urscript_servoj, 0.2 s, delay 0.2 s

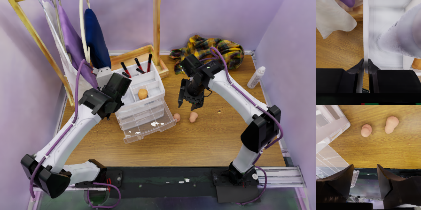R joints 34 100 98 -74 -1 45, 276 -87 189, 18 15 -97, -18 -97 -18, 52. L joints -33 70 75 -64 -35 -44, 265 229 242, 66 26 -70, 36 -93 0, 8. Camera -160 45 958, 50 -1 -87, -1 -100 0
servoj([0.5849, 1.7509, 1.7110, -1.2859, -0.0169, 0.7859]) # right
rq_move(100) # right
servoj([-0.5824, 1.2203, 1.3076, -1.1158, -0.6162, -0.7730]) # left
rq_move(230) # left

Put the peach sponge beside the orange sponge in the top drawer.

servoj([0.5055, 2.0228, 1.8599, -1.3886, -0.1222, 0.7843]) # right
servoj([-0.5794, 1.2259, 1.3074, -1.1218, -0.6031, -0.7755]) # left
rq_move(255) # left
